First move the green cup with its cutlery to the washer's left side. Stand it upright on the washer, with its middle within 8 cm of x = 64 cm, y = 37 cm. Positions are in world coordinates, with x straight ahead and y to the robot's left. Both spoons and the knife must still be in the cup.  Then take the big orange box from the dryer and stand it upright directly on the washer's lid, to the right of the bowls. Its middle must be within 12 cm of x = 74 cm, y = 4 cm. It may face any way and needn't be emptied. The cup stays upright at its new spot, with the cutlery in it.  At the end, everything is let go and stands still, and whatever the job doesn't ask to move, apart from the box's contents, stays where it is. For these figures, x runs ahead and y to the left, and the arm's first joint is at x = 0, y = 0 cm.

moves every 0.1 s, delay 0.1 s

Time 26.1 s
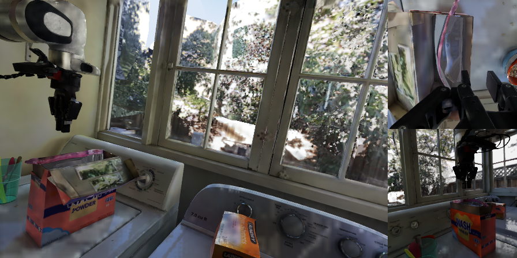C506 R402536394501600502412500547028e372467276

R493497488
R496498493
R498500498
hold
R500501502
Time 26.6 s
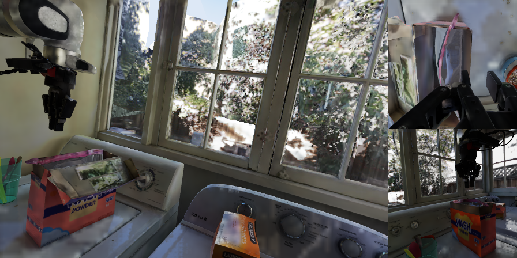C506 R400535390500600500412500547028e371465274

R501501502
R501501503
R501500503
R501500503
R501500503
R501500503
R501500503
R501500503
R501500502
R502500502
R502500502
R501499502
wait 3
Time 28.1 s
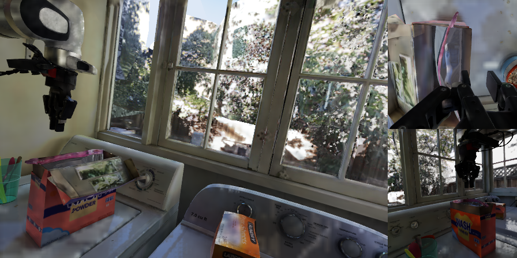C506 R400535391500600500412500547028e371466274

hold
hold
hold
hold
hold
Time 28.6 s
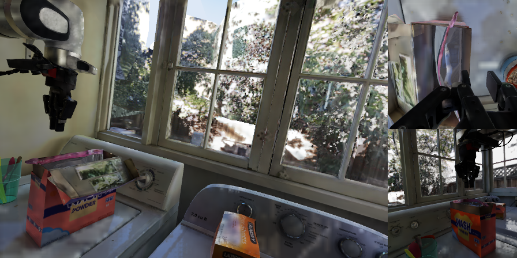C506 R400535391500600500412500547028e371466274

hold
hold
hold
hold
hold
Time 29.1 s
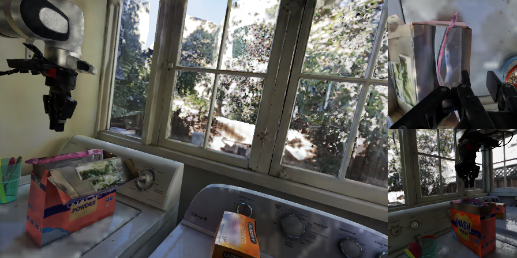C506 R400535391500600500412500547028e371466274

hold
hold
hold
hold
hold
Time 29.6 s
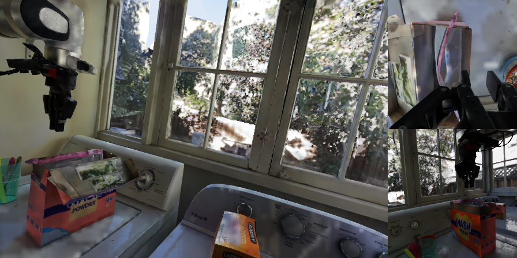C506 R400535391500600500412500547028e371466274

done
